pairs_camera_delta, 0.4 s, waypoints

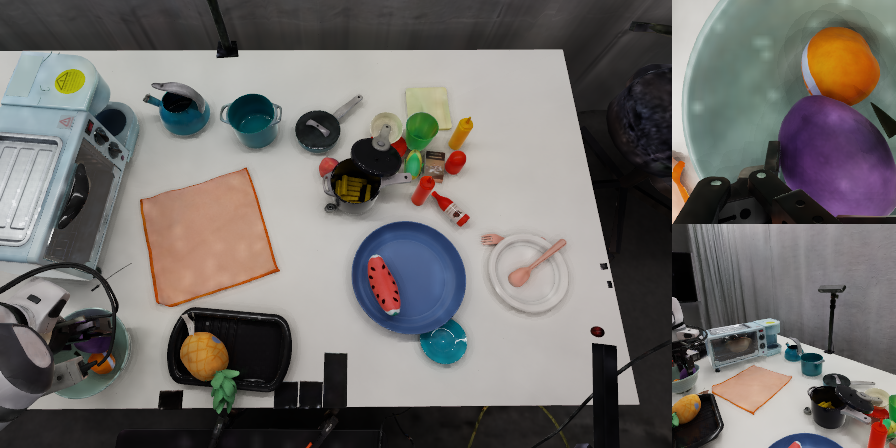R -494 231 782, 0 32 95, -94 32 -11, 76. Camera 882, 0 -32 -95

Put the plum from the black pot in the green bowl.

position x=+0 y=-1 z=-3 rotation rx=+0.1 ry=+0.1 rz=-0.1 grip=-1
